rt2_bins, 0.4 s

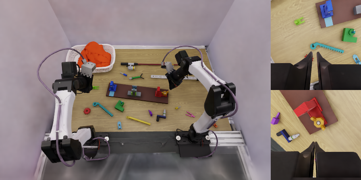R 294 -185 123, 6 42 -91, 73 -63 -24, 0. L 250 293 211, 59 -25 -77, -40 -92 0, 10. Camera -183 49 938, 49 -1 -87, -1 -100 1

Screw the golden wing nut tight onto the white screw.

0 135 136 124 137 106 181 255 128 128 128 128 128 128 224
